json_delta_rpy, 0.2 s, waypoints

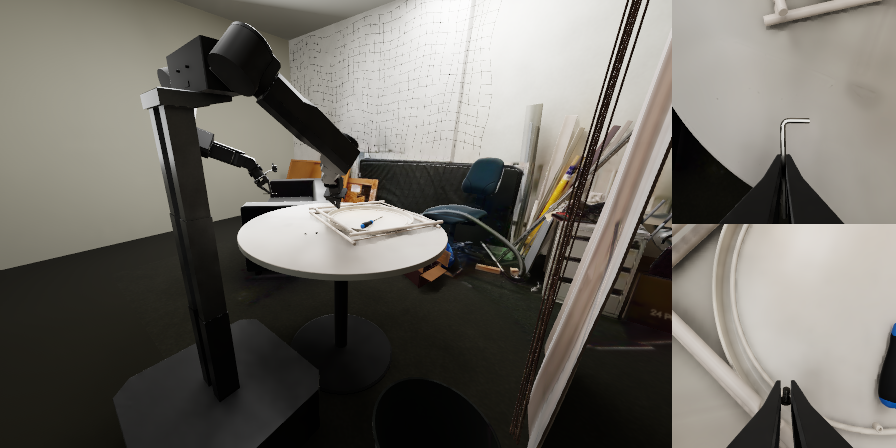R 543 -40 98, 45 18 -88, 39 -92 1, 7. L 387 308 147, 40 -29 -87, -58 -81 0, 3. Camera -384 -854 409, 71 63 -31, 67 -75 0

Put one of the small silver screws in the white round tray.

{"right": {"position": {"x": 26.8, "y": -25.7, "z": -50.4}, "rotation": {"roll": 0.7, "pitch": -1.0, "yaw": -4.4}, "grip": 0.00}, "left": {"position": {"x": -0.1, "y": -0.1, "z": 0.0}, "rotation": {"roll": -0.1, "pitch": 0.1, "yaw": 0.0}, "grip": 0.00}}
